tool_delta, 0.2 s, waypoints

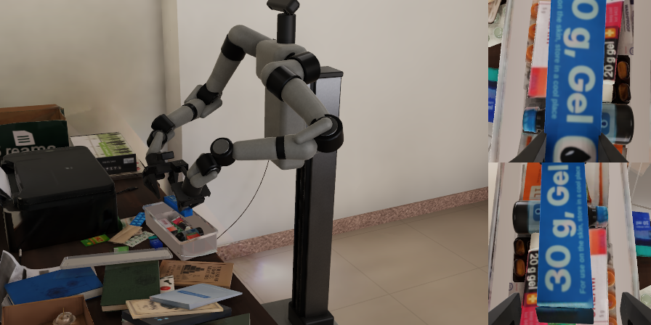R -242 705 1650, 36 72 -59, -85 0 -52, 57. L -178 709 1555, -29 84 45, 85 1 53, 27. Base. Camera 832, 0 34 94, 100 0 0

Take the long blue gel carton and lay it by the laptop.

R500501505500500500501 L500500500500500500494 B500500500
